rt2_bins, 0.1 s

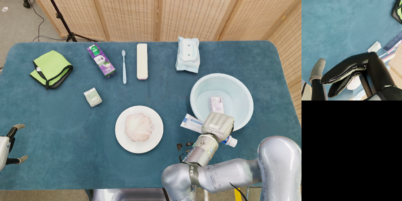R 362 -253 132, 1 1 -100, 88 -47 1, 29, tips -16 97 115, -33 123 141, -31 82 86, -44 80 72, -56 85 58. L 325 418 141, 44 -44 -78, 87 1 49, 100, tips 26 62 138, 36 149 138, 39 76 92, 48 77 72, 67 76 67. Camera 221 -25 806, 37 0 -93, 1 -100 1

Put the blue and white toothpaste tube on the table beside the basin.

0 121 132 121 128 128 131 255 128 128 128 128 128 128 128 128 128 128 128 128 128 128 128 128 128 128 128 128 128 0 128 128 128 128 128 128 128 128 128 128 128 128 128 128 128
